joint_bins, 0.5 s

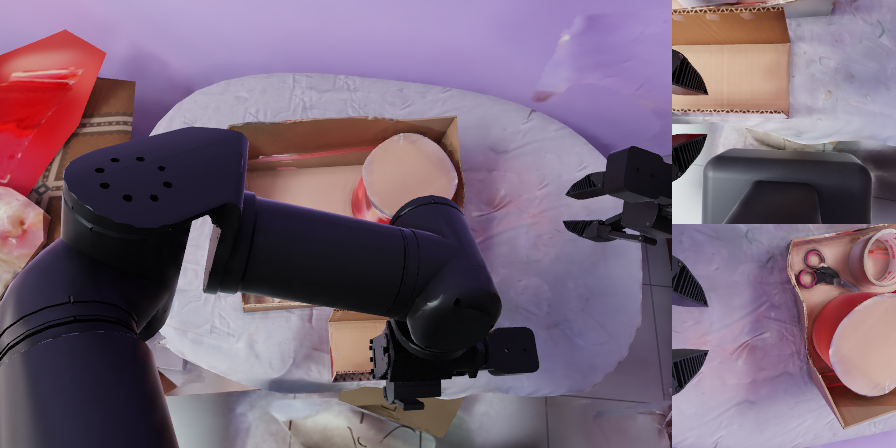R joints -10 -44 27 -121 30 48 71, 421 -215 168, 26 30 -92, 96 -20 21, 35. L joints -72 21 -107 -112 93 74 32, 222 42 84, 0 -1 -100, -100 -1 0, 33. Camera 156 193 850, 34 -10 -94, -4 -99 10

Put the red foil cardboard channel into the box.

128 128 128 128 128 128 128 94 124 123 114 133 121 114 121 86
